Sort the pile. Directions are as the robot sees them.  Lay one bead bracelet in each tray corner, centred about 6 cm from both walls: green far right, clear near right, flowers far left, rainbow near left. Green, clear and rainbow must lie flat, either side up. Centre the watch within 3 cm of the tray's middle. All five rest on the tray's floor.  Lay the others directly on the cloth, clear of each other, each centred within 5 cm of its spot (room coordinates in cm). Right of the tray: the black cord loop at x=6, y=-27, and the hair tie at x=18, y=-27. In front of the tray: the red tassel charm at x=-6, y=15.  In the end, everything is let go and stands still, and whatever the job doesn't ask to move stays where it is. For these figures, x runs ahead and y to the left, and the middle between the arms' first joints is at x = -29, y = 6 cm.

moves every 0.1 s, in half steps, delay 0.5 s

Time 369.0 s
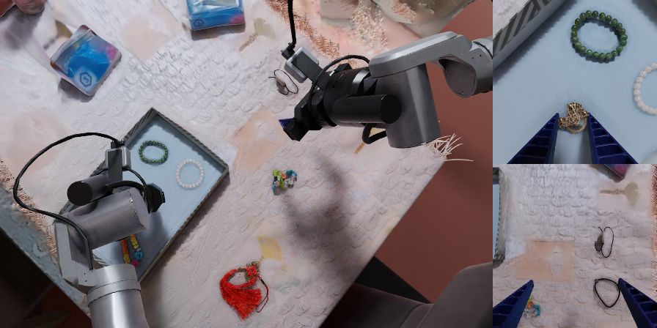C578 R524680321460584535565500576103e612609312 L441712280494594533599500517036e472622204

hold
L504500501
L504500501
hold
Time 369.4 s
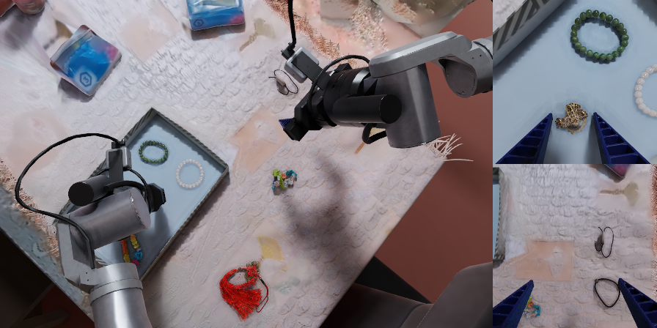C578 R524680321460584535565500576103e612609312 L441713280494594533599500517052e473622204

L497502496
hold
hold
hold
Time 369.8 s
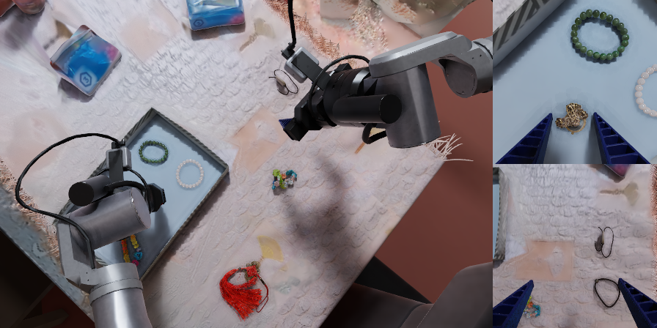C578 R524680321460584535565500576103e612609312 L441713280494594534599500517052e473622205

R513500516 L500476498
R527500531 L502450498
R550502557 L537432503502512502500
R564502575 L575426510504520501500
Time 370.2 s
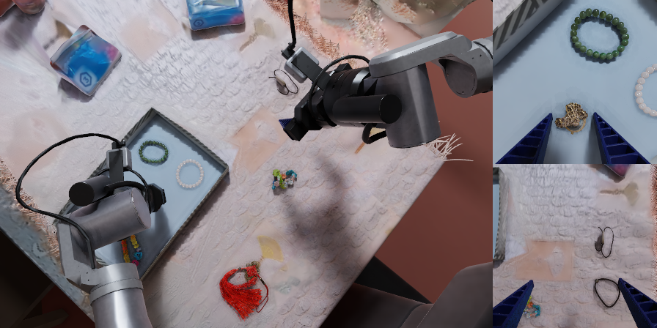C578 R524680321460584535565500576103e614607312 L441713280494594534599500517052e472622203

R566500577 L617456516506530499505
R556500564 L636486518506534499505
R540502545 L645502514504536497506
R527502531 L644500516505536497500
R511500514 L644500516506534499505
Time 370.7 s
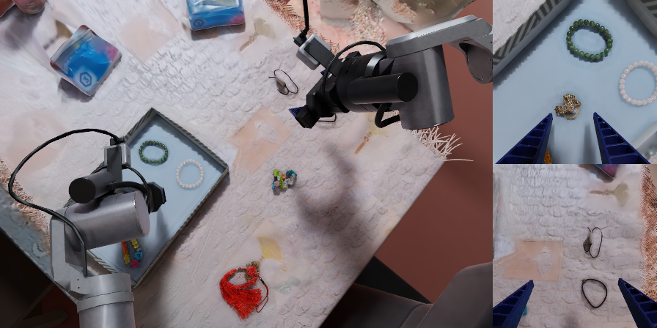C578 R533680331459584534564500576103e620600311 L448701280496594534599500512052e467621198

R504498507 L645500514506534499500
L645498514506534499505
L639500513504534499500
L621504513504530497500
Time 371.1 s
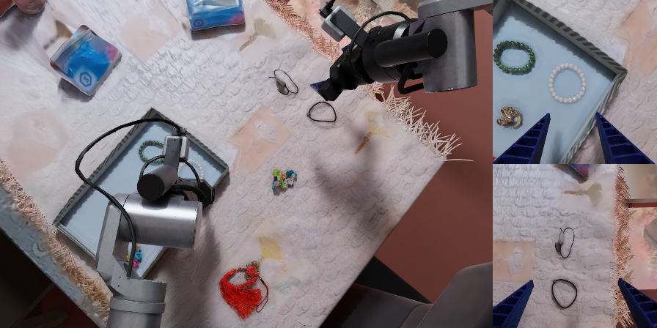C578 R541680340459584535565500576103e626591310 L472699283504593538600500490058e467623195

L600506513504524499500
L559516511502514500500
L532524508502506500500
L507518503
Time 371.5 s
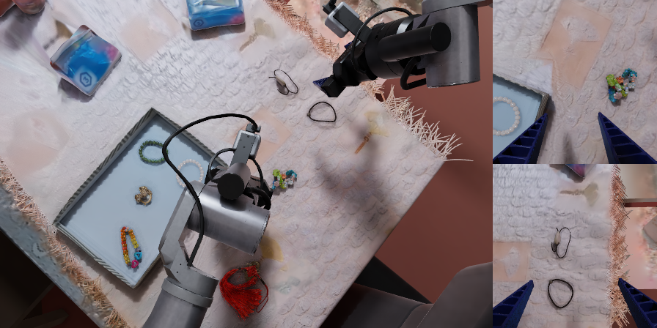C578 R542680342460585535565500576103e626590309 L501699286514591539594500467064e472626199

L506506499
hold
hold
L503520504
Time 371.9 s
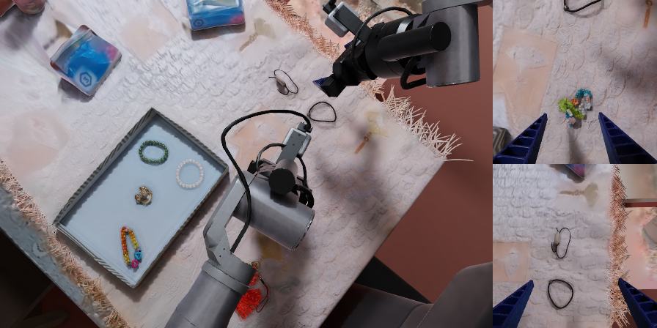C578 R542680342460585535565500576103e626590309 L518702289520590539588501453065e478629205

L505542505
L504554501
L503550504
L500532502
L500516498
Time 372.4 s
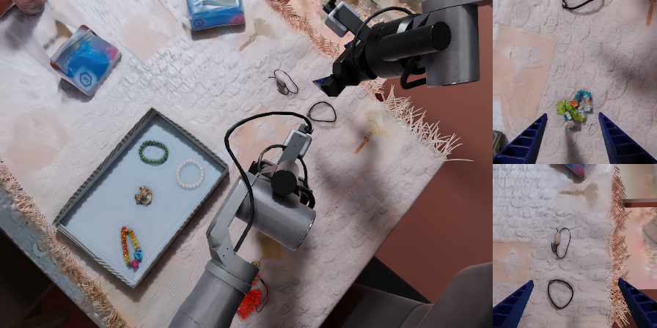C578 R542680342460584535565500576103e626590309 L519704289520590539588501453065e479630205

L500504500500502500460e495490505
L502502500500502500460e495490505
L496502499498500502460
L496502499500500500460
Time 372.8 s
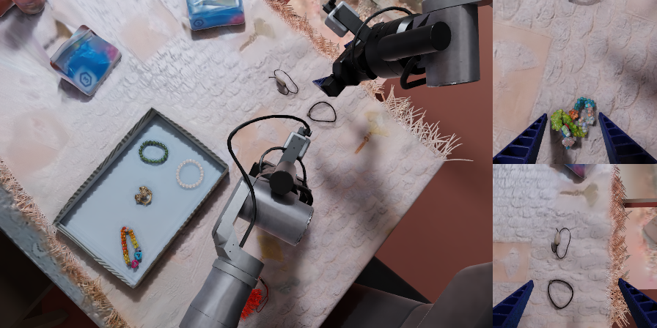C578 R542680342460584535565500576103e626590309 L520713290520590539588500453065e483633206

L496502499500500500460
L498500498500500500460
L498482498
L498464498
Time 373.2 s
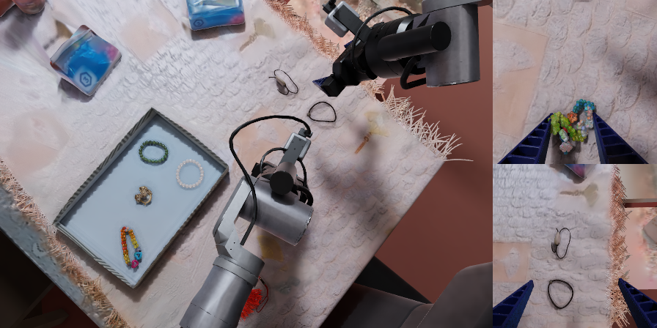C578 R542680342460584535565500576103e626590309 L520714290521590539588500453049e483632206

L503444504
L503436504
L503446504
L503462504
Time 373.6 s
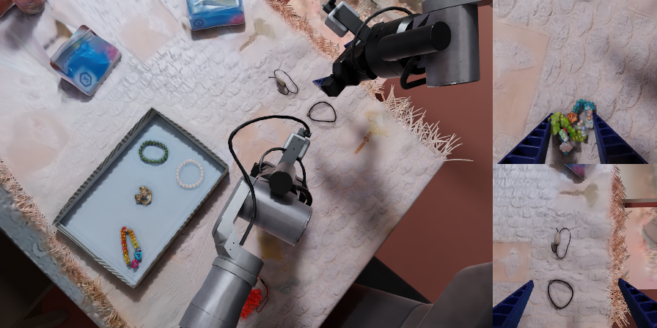C578 R542680342460584535565500576103e626590309 L520713290520590538588500453049e482631206

L502482502e491482508
L501492504e495486507
hold
hold
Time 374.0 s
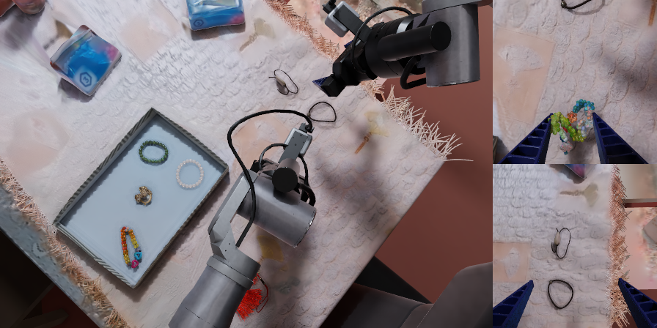C578 R542680342460584535565500576103e626590309 L520704290520590538588500453049e479628206

hold
hold
hold
hold
